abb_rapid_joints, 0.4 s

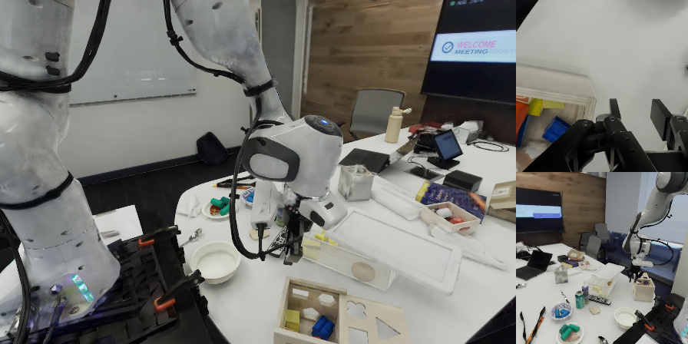R joints -10 22 -11 -139 27 152 -10, 428 -156 178, -4 17 -98, 59 80 12, 35. Camera 124 -517 628, 47 77 -43, 85 -52 -1
MoveAbsJ [-9.8,21.8,-11.2,-138.8,26.8,152.4,-10.2], vmax, fine, tool0;
g_MoveTo 35.5;

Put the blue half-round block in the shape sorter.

MoveAbsJ [-2.8,22.6,-9.3,-136.4,22.4,151.1,-4.6], vmax, fine, tool0;
g_MoveTo 35.2;
